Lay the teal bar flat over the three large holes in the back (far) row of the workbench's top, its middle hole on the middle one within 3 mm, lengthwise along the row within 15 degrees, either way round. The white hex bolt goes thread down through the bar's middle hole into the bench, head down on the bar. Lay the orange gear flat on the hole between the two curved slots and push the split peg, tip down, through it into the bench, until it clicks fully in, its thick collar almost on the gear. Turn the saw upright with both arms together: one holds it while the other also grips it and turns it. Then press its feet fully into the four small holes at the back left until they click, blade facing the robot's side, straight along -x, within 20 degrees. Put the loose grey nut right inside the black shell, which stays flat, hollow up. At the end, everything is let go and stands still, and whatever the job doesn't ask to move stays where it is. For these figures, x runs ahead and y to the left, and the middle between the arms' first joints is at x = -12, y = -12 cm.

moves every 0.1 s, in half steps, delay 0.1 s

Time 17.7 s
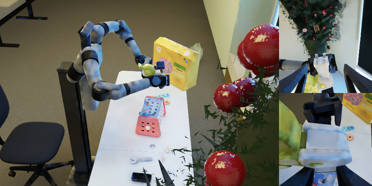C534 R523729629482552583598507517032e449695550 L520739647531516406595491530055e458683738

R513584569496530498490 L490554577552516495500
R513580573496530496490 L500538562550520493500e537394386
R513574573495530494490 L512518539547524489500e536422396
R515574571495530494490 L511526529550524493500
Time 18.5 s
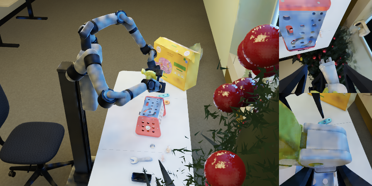C534 R528758655518558580597502477032e456712558 L525760675526572435595470505055e462662719

R509574533498508500490 L496542537534510501500
R508570519 L492526521520506502500e502504504
R506562518 L487514507509504505500
R506548516 L483504496501504506500
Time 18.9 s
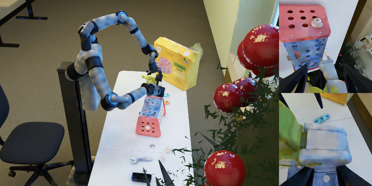C534 R529772661521559578596502472032e458721563 L527766681526582449595468496055e463662717

R505544510 L480510504501504506500
R503532506 L480510504501504506500
R502524504 L480510504503504506500
R500514502 L484508502503504506500
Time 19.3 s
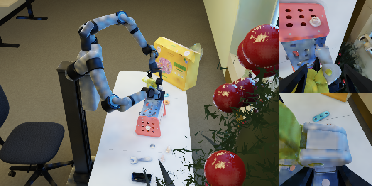C534 R530779662522559578596502472032e459725566 L527766681525582449595468496055e463662717

R500508502 L488504501
R500502504 L494502501
hold
hold
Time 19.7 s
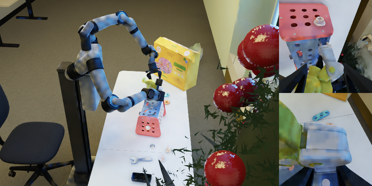C534 R530780662522559578596502472032e459725566 L525767681523583449595470494055e463662718

hold
hold
hold
hold
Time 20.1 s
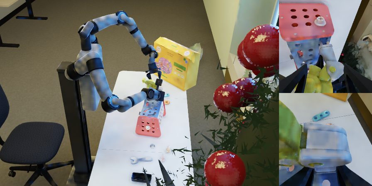C534 R530781663522558578596502472032e459726566 L525767681523583449595470494055e463662718

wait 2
R502504498
R502510496498500500490
R502508496
R500506500
R498506502
